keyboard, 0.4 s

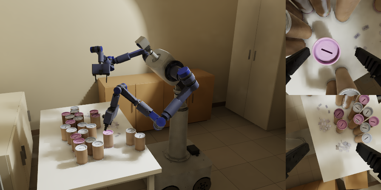R -355 626 2055, 3 91 -42, -100 -1 -8, 81. L -242 801 1566, -28 96 9, 25 -2 97, 81. Base. Camera 949, 0 34 94, 100 0 0

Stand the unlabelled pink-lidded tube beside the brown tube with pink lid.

L> a1 f3 s7 k1
